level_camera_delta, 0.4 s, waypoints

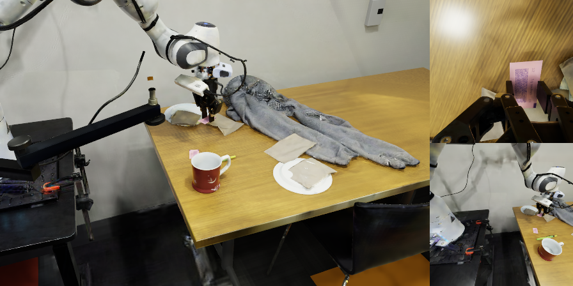R -15 709 1245, 2 100 0, -70 1 71, 34. Camera 779, 1 55 83, 100 -1 0

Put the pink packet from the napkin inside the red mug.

R491431399499511503466
